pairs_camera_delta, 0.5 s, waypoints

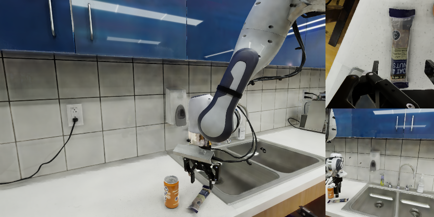R 152 294 615, 6 99 14, -80 -4 60, 70. Camera 450, -3 -99 -13

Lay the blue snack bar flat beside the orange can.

position x=-8 y=+58 z=+11 rotation rx=+0.5 ry=+0.8 rz=+1.4 grip=-1
